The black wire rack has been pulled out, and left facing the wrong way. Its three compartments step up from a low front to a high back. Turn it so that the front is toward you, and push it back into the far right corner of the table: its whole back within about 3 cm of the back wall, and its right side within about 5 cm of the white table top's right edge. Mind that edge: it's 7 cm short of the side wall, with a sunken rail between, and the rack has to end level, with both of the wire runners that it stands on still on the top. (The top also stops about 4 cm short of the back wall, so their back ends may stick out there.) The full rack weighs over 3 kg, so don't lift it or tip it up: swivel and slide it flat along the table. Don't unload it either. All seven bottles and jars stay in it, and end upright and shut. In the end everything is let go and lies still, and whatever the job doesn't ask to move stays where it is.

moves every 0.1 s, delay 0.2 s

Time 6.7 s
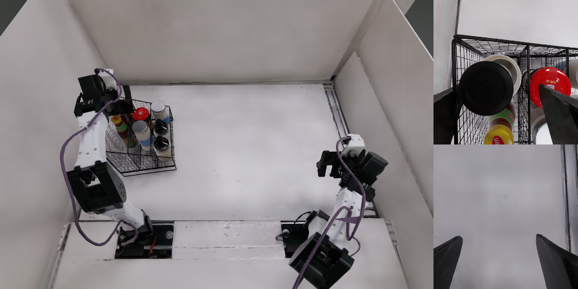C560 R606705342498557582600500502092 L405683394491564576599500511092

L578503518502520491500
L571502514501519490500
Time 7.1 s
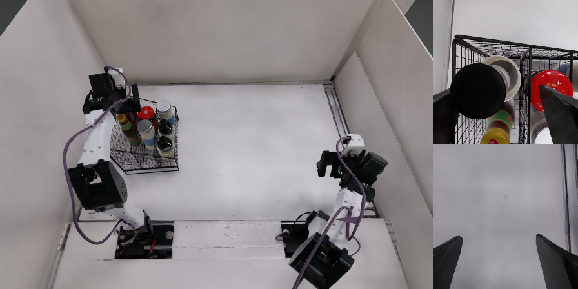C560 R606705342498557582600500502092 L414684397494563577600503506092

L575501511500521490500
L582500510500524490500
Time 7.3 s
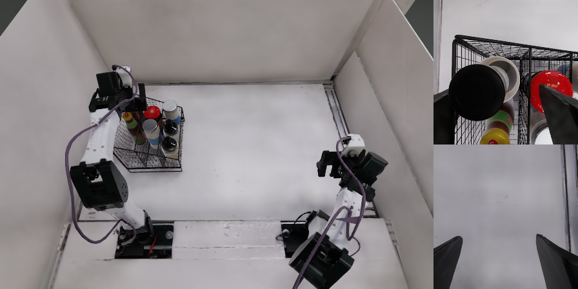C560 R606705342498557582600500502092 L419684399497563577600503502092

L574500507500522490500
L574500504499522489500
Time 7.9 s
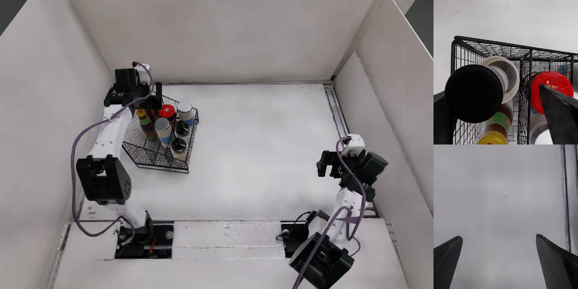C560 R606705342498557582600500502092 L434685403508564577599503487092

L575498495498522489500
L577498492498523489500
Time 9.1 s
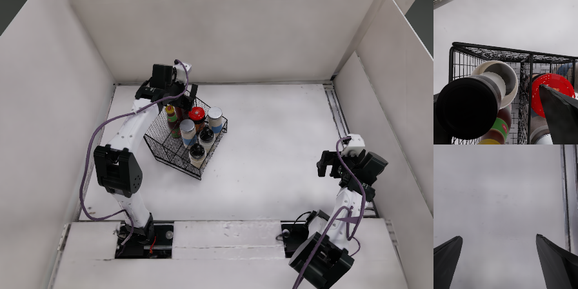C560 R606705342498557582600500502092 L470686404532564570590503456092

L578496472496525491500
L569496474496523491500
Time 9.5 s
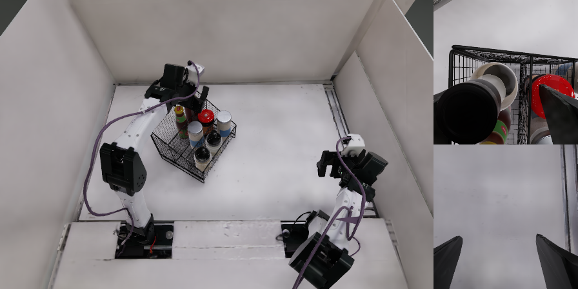C560 R606705342498557582600500502092 L480686403539564566584503447092

L576496464495526491500
L567496466495524491500
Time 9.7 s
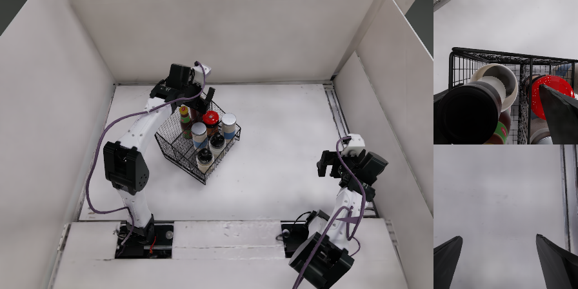C560 R606705342498557582600500502092 L485685402543564564582503442092

L568496464494524491500
L570497459493526492500
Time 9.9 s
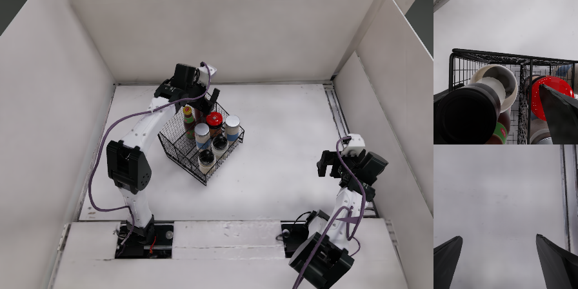C560 R606705342498557582600500502092 L491685401546564561578503438092

L573497456493527492500
L564497458493524492500
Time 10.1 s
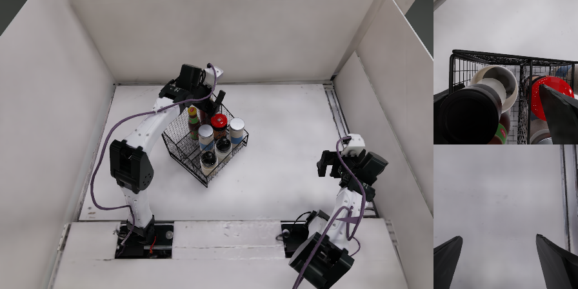C560 R606705342498557582600500502092 L495685399550564558575503433092

L564498455493525492500
L564498450492525492500
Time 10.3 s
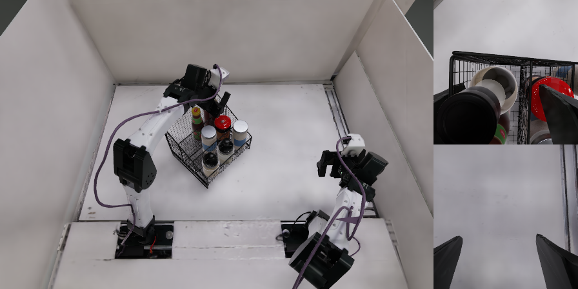C560 R606705342498557582600500502092 L501685398553564555570503429092

L566498446492527493500
L558498450492524493500
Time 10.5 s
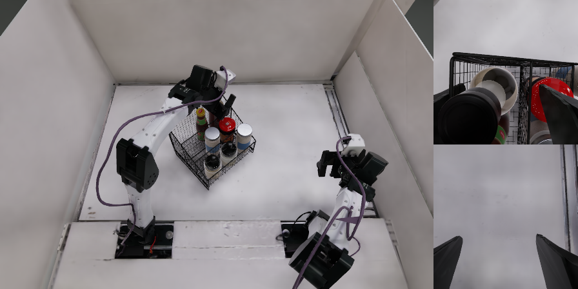C560 R606705342498557582600500502092 L506685395556564552566503425092

L554498450491523493500
L549499451491521493500
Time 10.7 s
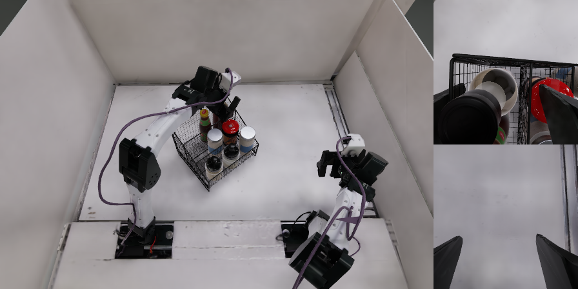C560 R606705342498557582600500502092 L511685393559564549562503421092

L530494463493515495500
L513489473495510496500
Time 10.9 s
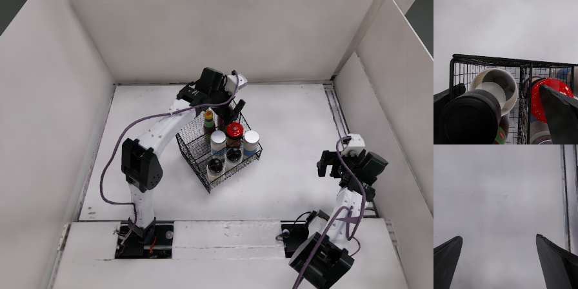C560 R606705342498557582600500502092 L514685390562564546558503418092

L492478476497506497500
L475465475498504498500
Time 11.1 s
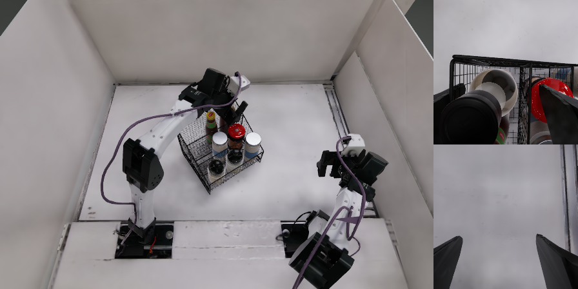C560 R606705342498557582600500502092 L515685389562564545557503418092

L466459467498504498500
L462453460500503498500
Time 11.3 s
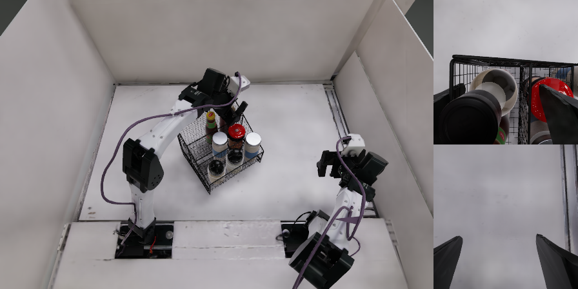C560 R606705342498557582600500502092 L514685389563565544556502417092

L466454458502503497500
L468469454501503498500
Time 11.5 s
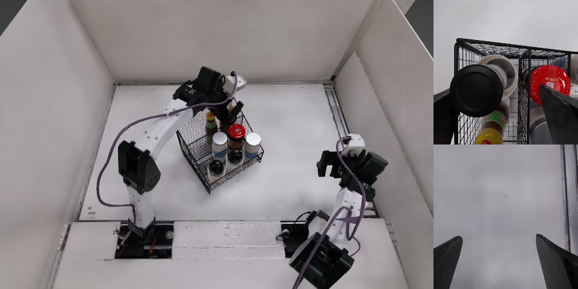C560 R606705342498557582600500502092 L508678385563564543556502417092

L470484452500503498500
L471494453
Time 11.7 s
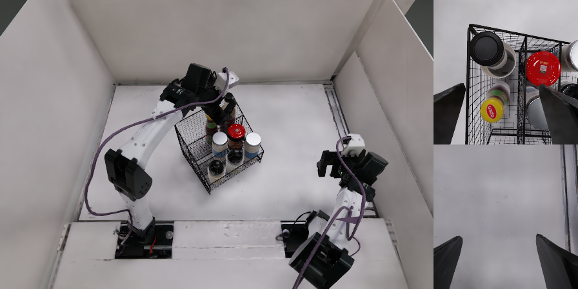C560 R606705342498557582600500502092 L503671380564562545556503417092

L470496456501501499500
L469494460503501499500
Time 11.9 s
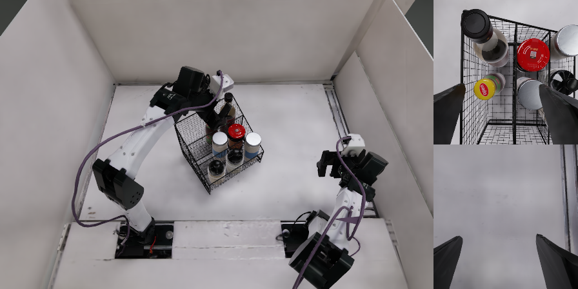C560 R606705342498557582600500502092 L499670372565563544555502416092

L468495460503500498500
L468497463504500498500
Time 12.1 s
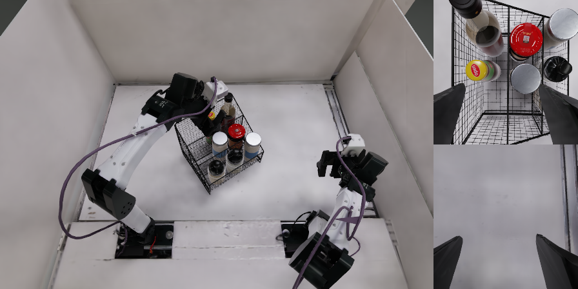C560 R606705342498557582600500502092 L494670366564562544555502417092

L468501464503501498500
L470505467502501498500
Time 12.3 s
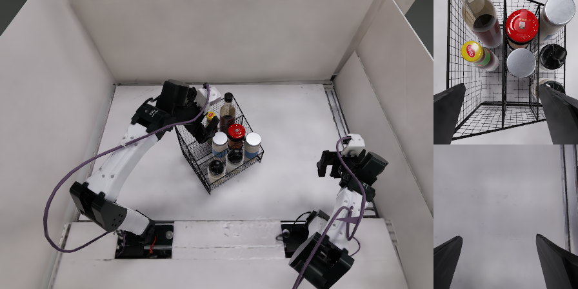C560 R606705342498557582600500502092 L489669360565561546556503417092

L479505475
L483510479
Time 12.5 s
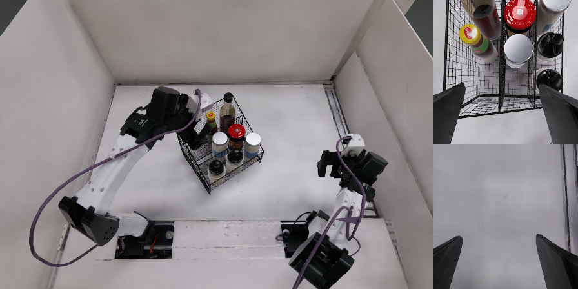C560 R606705342498557582600500502092 L484669355565559548557504418092

L487513482
L487517484499502499500
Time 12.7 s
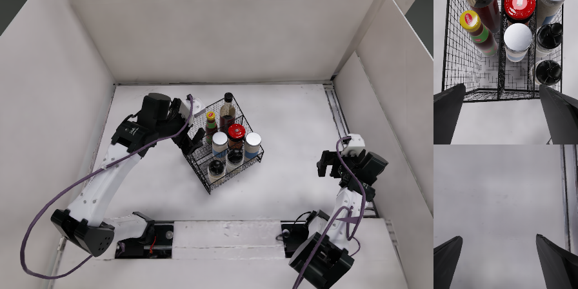C560 R606705342498557582600500502092 L481668353565558549557505418092

L488514485
L491510487501503498500
